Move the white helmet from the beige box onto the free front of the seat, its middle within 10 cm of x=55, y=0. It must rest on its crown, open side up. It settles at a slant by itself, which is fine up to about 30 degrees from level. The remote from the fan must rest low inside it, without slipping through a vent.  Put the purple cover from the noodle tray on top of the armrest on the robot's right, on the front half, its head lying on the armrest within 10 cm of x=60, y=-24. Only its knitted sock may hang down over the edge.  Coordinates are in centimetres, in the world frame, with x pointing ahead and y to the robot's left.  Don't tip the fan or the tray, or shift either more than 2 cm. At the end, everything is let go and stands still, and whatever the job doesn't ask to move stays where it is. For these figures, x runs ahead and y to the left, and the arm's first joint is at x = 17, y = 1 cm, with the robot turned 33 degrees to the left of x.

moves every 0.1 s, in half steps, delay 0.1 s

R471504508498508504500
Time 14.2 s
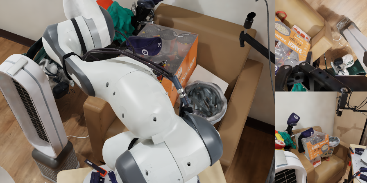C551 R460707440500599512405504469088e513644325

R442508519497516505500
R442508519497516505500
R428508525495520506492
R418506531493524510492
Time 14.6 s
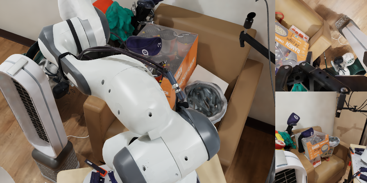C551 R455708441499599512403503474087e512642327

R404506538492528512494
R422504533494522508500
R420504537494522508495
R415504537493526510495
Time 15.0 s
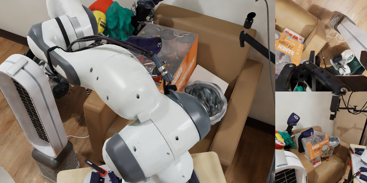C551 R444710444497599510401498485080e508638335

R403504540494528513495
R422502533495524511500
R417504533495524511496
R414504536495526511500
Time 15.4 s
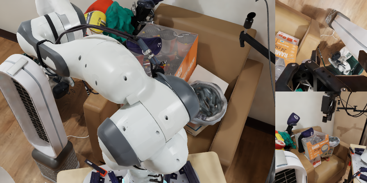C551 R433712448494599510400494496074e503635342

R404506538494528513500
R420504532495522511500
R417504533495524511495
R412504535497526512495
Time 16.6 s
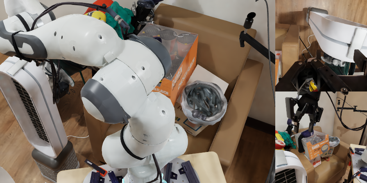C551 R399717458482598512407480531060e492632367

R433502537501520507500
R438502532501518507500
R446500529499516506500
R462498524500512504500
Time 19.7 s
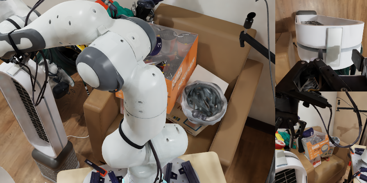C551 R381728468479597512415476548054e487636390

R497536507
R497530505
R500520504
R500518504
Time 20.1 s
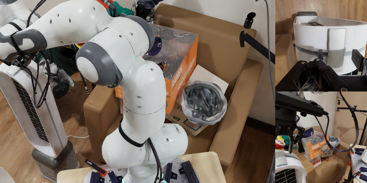C551 R380733469479597511415476548054e486637394

R500518504
R498520504
R498524504
R499522502
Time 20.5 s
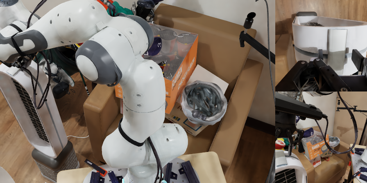C551 R379735470479597511415476548054e485638396

R501516503
R504510502
R505506503
R505504503
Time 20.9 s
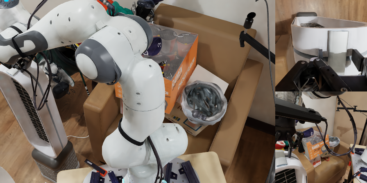C551 R379737470479597511415476548054e485638397

R505502503502502501460
R504502500502502501460
R505502498502500501460
R506502496500500500460
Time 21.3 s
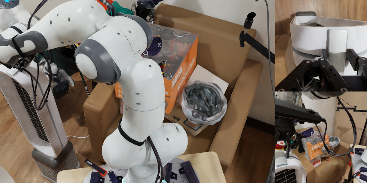C551 R379737470478597511416476548038e485638397

R505502498500500500467
R504502497500500500469
R503502499500500500469
R503502499500500500469
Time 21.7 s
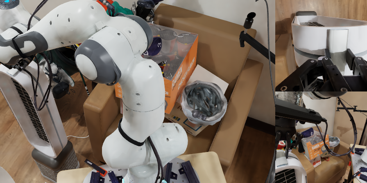C551 R379737470479597512416476548032e485638396

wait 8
R505472498
R509444495
R534412494
R564388491496500498490
R593406492495496496490
R609436491495494496490
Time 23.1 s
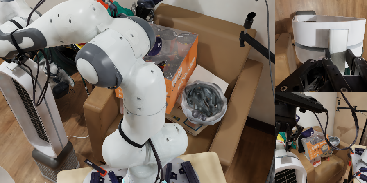C551 R382728471478597512417475549031e487636391

R615470487494494495490
R590494484495494496490
R588506483494494495490
R591510482493494497490
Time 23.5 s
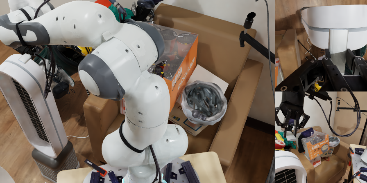C551 R396722472480597511416477549031e490633381

R602510483493494497490
R583506485495494497490
R585504481495494497490
R587504480495494497490
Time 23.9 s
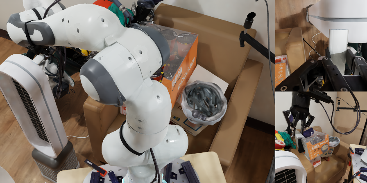C551 R407725473482598509415480549031e492632376

R599506479493494497490
R580502481495494497490
R582502482494494499490
R583504480494492499490
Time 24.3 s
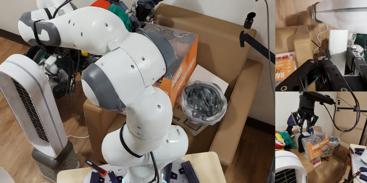C551 R419726473484598508415482549031e494631372

R594506481494492499490
R575504483494494499490
R578504482494494499490
R580506481494494499490
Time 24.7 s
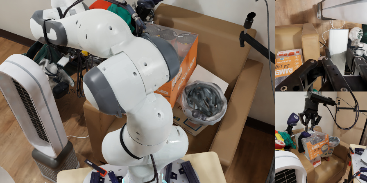C551 R431728474486599506414484548031e495631368

R591508482494492499490
R571504481495494502490
R574504480493494501490
R577506479493494501490
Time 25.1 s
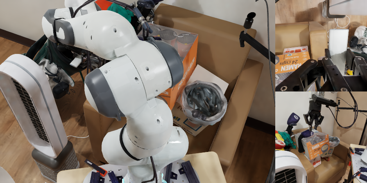C551 R443730474487599505413486548031e497631365

R587510480493492501490
R569506482495494502490
R572508484496494500490
R577510484494492499490
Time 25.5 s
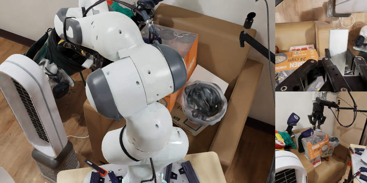C551 R454732474488599503413488548031e498631363

R588514483494492499490
R572508484495492497490
R576510486495492497490
R580512486495492496490
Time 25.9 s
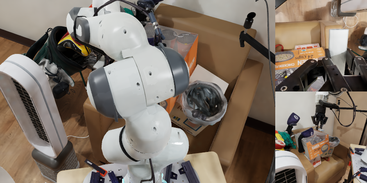C551 R465735474488599501413489547031e499631363

R594516486494492495490
R576510486495492496490
R578512487495492497490
R579514487495492497490
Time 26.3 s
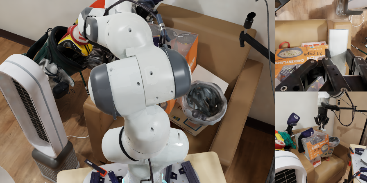C551 R476737474490599500412491547031e500631363

R591518486494492495490
R571514488495492497490
R572518488495492497490
R575520492495490497490
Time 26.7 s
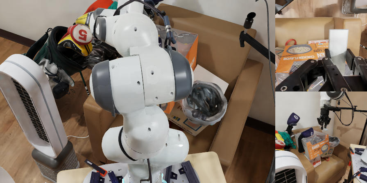C551 R487740474492600498412493546031e500631364

R588526494493490497490
R571522497495492497490
R572526497495492497490
R576528499495492497490
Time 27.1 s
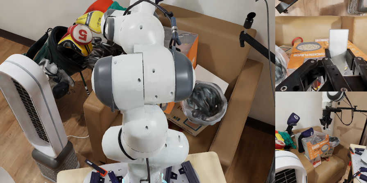C551 R498743473493600496411496545031e501631365

R586532502495492497490
R567526504496492498490
R572528504496492498490
R575528505496492498490
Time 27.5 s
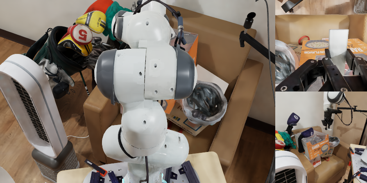C551 R509747473495600494410498545031e503631368

R588532507495492497490
R570524507496492498490
R573526509496492498490
R576528513496492498490
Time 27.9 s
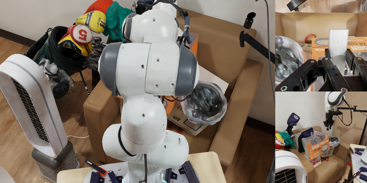C551 R520751472497600493410500544031e504631372

R588530512495490497490
R570524512496492498490
R574528513496492498490
R578530513496492498490
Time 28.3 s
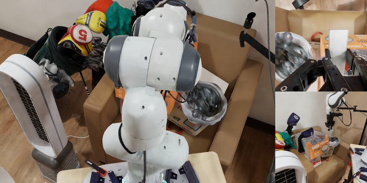C551 R530755472499600491410502543031e507631377

R588534512495492497490
R570526512495492497490
R574528512495492497490
R578530513496492498490
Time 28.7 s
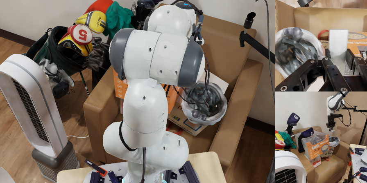C551 R541759473501599490409505542031e509632382

R590534512496492498490
R573528511496492500490
R571528510496492500490
R565526514496492498490
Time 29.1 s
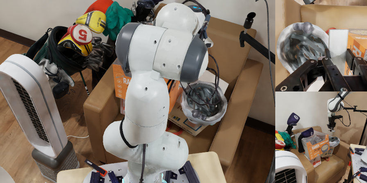C551 R551763473502599488409507541031e512633388

R563524513496492498490
R559522511496492498490
R551518509497492501490
R539512510497492501490
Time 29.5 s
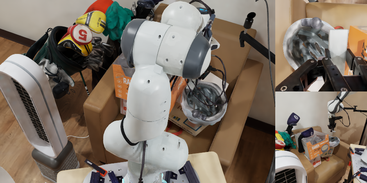C551 R559767473504599487409509540031e515635393

R533510509497494501490
R529508510497494501490
R528508507497494501490
R530508506497494501490
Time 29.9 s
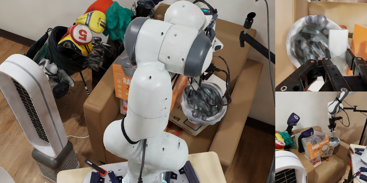C551 R563768474504599486409509539031e516636395

R530508506500494500490
R530508506500494500490
R524506505499494502490
R518504504499494502490
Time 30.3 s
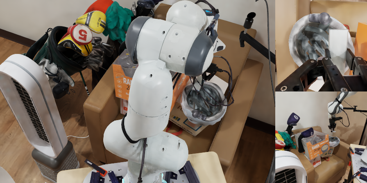C551 R565770474505599486409510539031e517637396

R513502504499494502490
R511500505499494502490
R511500505499494502490
R511500505499494502490
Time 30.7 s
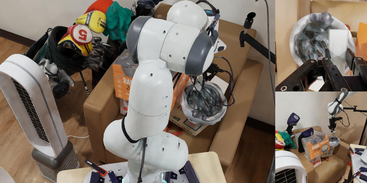C551 R566770474505599486408510539031e518637397

R509500504
R505502503
hold
R496500500
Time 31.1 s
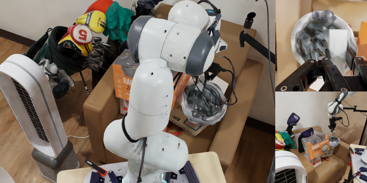C551 R568770475505599486408510537031e518637398

R494498499
R495498497
R497498496
R497498496
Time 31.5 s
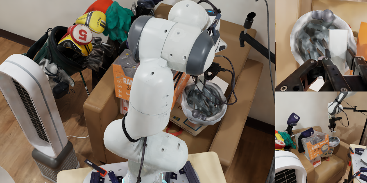C551 R568770475505599486407509536031e518638398

R499498497
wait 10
R509522504503494499490
R518546509504488500490
R531574515507482499490
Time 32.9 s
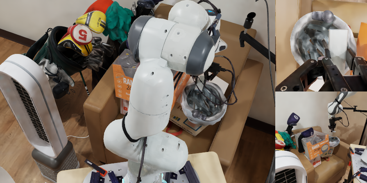C551 R568771475504599486407509536031e519638399

R538596518509478500490
R540606519509478500490
R538610518508478502490
R537610520508478502490
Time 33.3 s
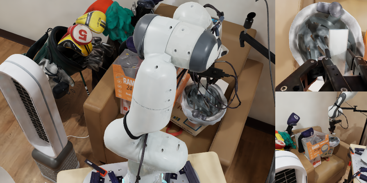C551 R572781476506599489404509528031e522641404

R533598523508480502490
R531598524508482502490
R528600525508484502490
R523586522506488501490
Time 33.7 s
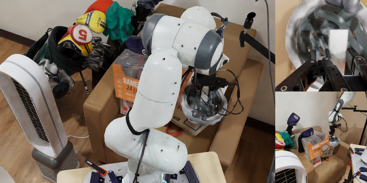C551 R576794477506600492402507520031e528648412

R520592519506490501490
R516592517506492501490
R513578515506494501490
R512574512504496500490
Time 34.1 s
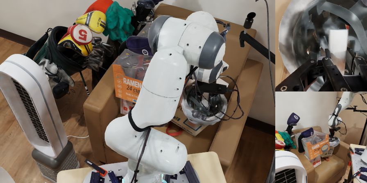C551 R578806478505600493402506516031e532654418

R510566512
R508560511
R508554511
R508544511
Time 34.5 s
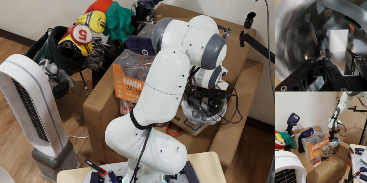C551 R579814478505600493401506516031e535659422

R508538511
R506534510
R507532508
R505534507
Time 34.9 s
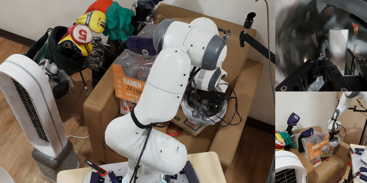C551 R580818478505600493401506516031e536663424

R505534507
R505532507
R505526509
R503520508
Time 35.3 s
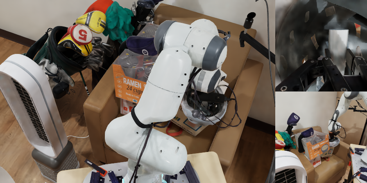C551 R580820478505600493401506516031e537664426

R503516508
R503514508
R504512506504498500516
R503512504504498500516
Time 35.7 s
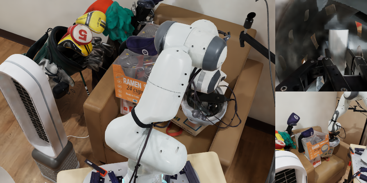C551 R580821479506600494401506516031e537665426

R501510503503498499516
R502506501500498500510
hold
hold
